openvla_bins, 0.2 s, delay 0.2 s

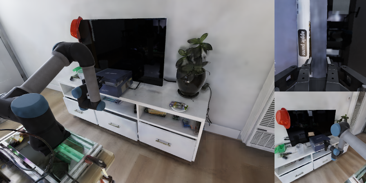R -306 -104 1224, 47 -41 78, -5 -90 -43, 27. Camera 698, -6 -85 -52

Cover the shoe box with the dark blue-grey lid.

128 128 127 128 128 128 1
